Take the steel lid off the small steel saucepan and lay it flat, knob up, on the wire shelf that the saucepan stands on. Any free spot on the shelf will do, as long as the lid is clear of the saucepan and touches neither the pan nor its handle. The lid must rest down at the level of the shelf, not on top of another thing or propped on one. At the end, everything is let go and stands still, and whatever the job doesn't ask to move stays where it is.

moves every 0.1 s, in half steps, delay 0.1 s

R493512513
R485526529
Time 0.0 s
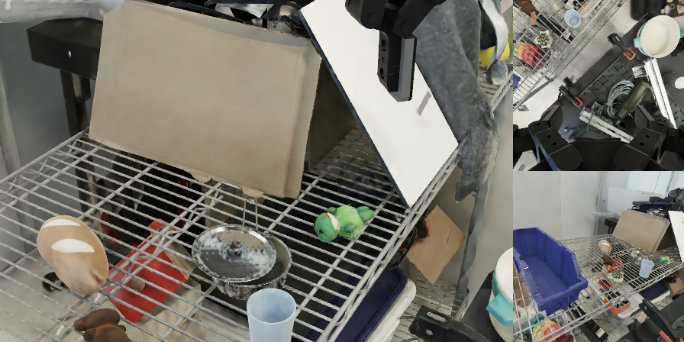C534 R532545335504600496597497522085

R469554557502500502500
R454578582
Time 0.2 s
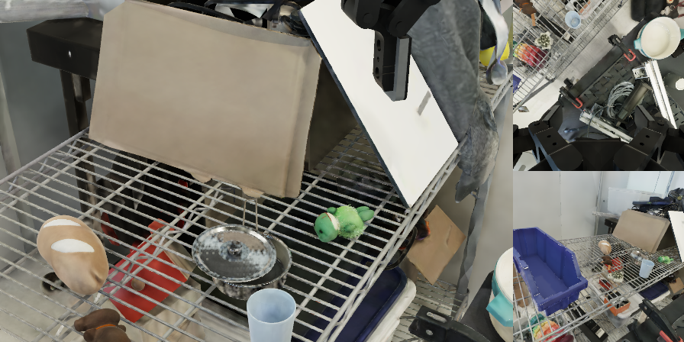C534 R531546337504600496597497522085

R440606607
R432624622502500502500
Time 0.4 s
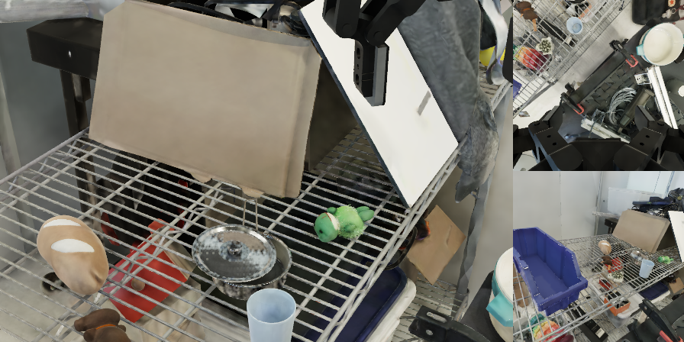C534 R529549341504600497597497522085

R428640632
R425648636
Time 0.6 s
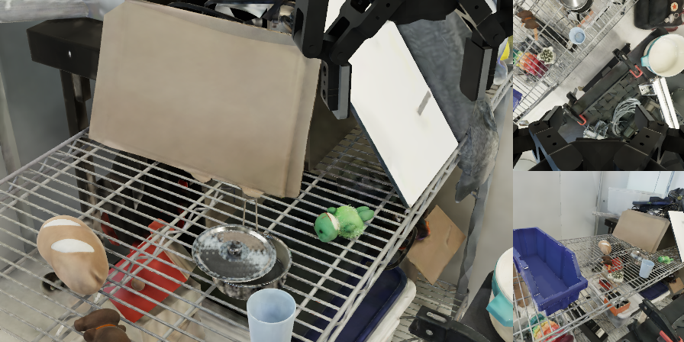C534 R524556348503600497597498522085

R425656636502500502500
R425660634
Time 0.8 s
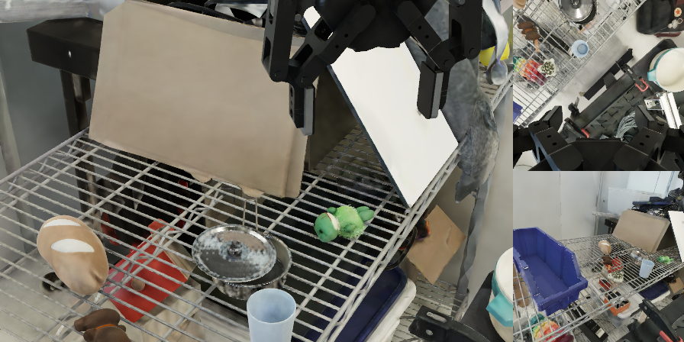C534 R520564356503600498597498522085

R425662634
R428664632502500502500
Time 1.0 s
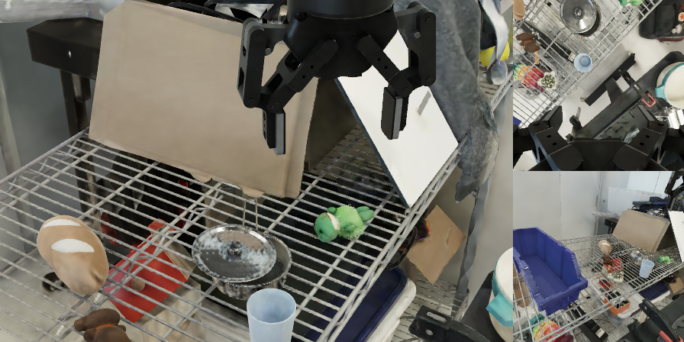C534 R515573365502600498597498522085

R430666626
R432668622502500502500
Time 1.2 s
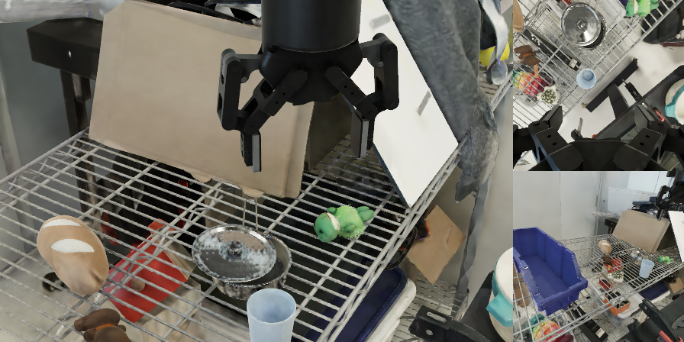C534 R511583373502600499597498522085

R440660611
R445652599
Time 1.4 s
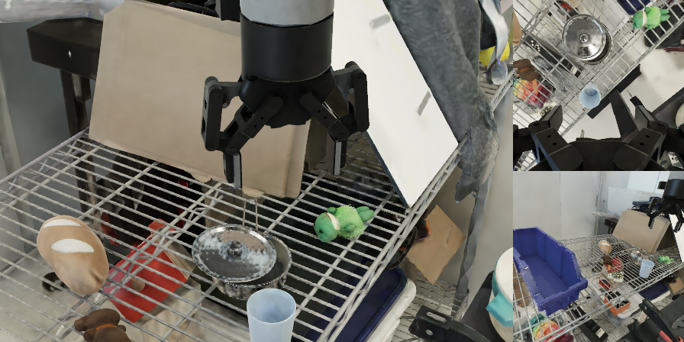C534 R506593380502600499597499522085

R454632582
R463616569
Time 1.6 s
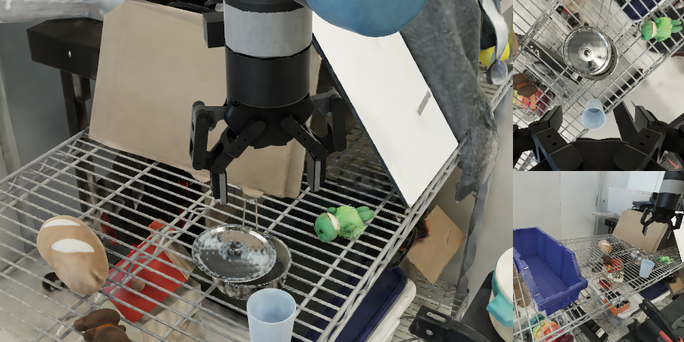C534 R503602387501600500597499522085

R473592552
R480570538
